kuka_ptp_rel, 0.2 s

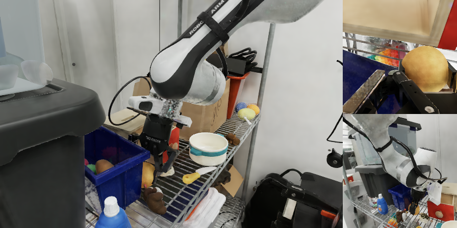R joints -31 59 29 -93 -8 147 -112, 683 3 29, 7 34 -94, -96 -22 -15, 55. Camera 351 325 377, 57 -74 -35, -79 -61 2

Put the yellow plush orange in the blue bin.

PTP_REL {A1 -0.23, A2 -0.20, A3 0.12, A4 -0.14, A5 0.01, A6 -0.18, A7 -0.17}
GRIP(15.4)
